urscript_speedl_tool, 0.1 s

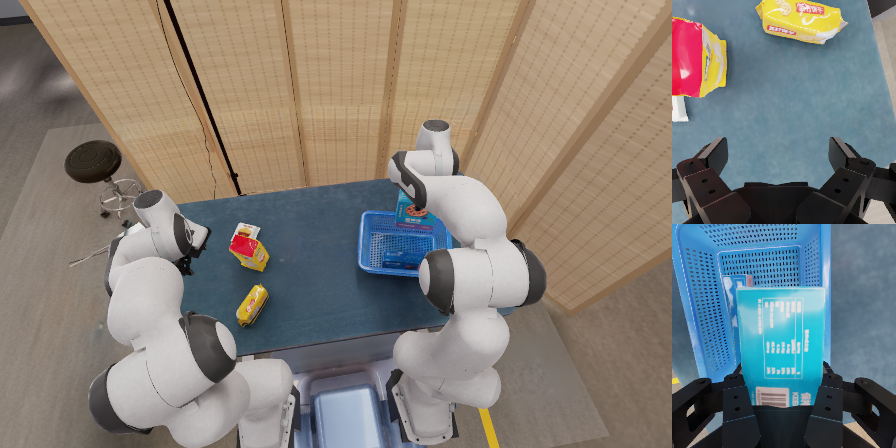R 261 971 724, 2 100 -3, 17 3 98, 44. L -471 989 515, 0 100 1, -24 1 -97, 85. Camera 1261, -2 84 55, 100 2 0

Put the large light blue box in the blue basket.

speedl(in_tool([-0.060, 0.008, 0.030, 0.00, 0.02, -0.08]), a=5) # right
rq_move(241) # right
speedl(in_tool([0.000, 0.000, 0.000, 0.00, 0.00, 0.00]), a=5) # left
rq_move(0) # left
